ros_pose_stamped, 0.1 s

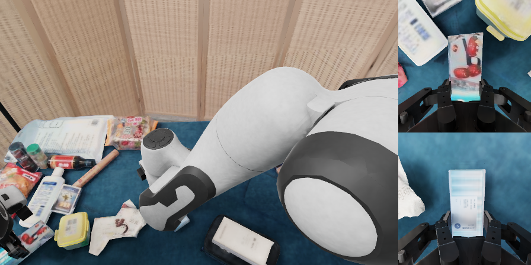R 371 128 39, 1 -1 -100, 62 -78 1, 51. L 238 527 52, -1 1 -100, -62 -78 1, 41. Camera -4 36 784, 68 1 -73, 3 -100 1
right_pose: {position: {x: 0.3713, y: 0.1282, z: 0.0394}, orientation: {x: 0.944, y: 0.330, z: 0.003, w: 0.005}}
right_gripper: {position: 0.0509}
left_pose: {position: {x: 0.2376, y: 0.5273, z: 0.0520}, orientation: {x: 0.944, y: -0.330, z: -0.008, w: 0.000}}
left_gripper: {position: 0.0412}

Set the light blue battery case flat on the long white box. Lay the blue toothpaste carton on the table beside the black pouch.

right_pose: {position: {x: 0.3669, y: 0.1248, z: 0.1081}, orientation: {x: 0.943, y: 0.332, z: -0.001, w: 0.003}}
right_gripper: {position: 0.0357}
left_pose: {position: {x: 0.2348, y: 0.5262, z: 0.1061}, orientation: {x: 0.946, y: -0.324, z: -0.003, w: -0.002}}
left_gripper: {position: 0.0317}
